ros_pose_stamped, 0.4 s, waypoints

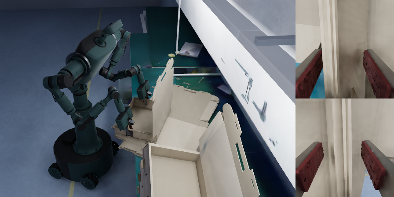R 328 -204 67, 30 1 -95, 2 -100 -1, 39. L 319 146 68, 24 0 -97, 1 -100 0, 39. Camera 910 -1477 1277, -28 78 -56, 94 34 0
right_pose: {position: {x: 0.3276, y: -0.2038, z: 0.0666}, orientation: {x: -0.989, y: -0.010, z: -0.151, w: 0.006}}
right_gripper: {position: 0.0386}
left_pose: {position: {x: 0.3187, y: 0.1457, z: 0.0682}, orientation: {x: 0.993, y: 0.005, z: 0.121, w: 0.002}}
left_gripper: {position: 0.0385}

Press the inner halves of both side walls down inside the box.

right_pose: {position: {x: 0.3279, y: -0.2060, z: 0.0654}, orientation: {x: -0.989, y: -0.010, z: -0.151, w: 0.006}}
right_gripper: {position: 0.0000}
left_pose: {position: {x: 0.3188, y: 0.1480, z: 0.0665}, orientation: {x: 0.993, y: 0.008, z: 0.121, w: 0.001}}
left_gripper: {position: 0.0000}
